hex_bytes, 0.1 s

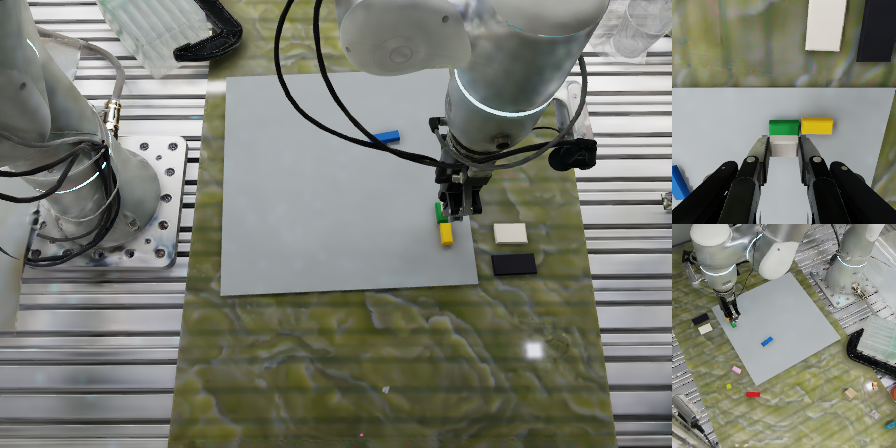R 159 773 333, 0 100 0, 5 0 -100, 23. Camera 827, -1 93 36, 100 1 0

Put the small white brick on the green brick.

7F67FD838800800800FFF
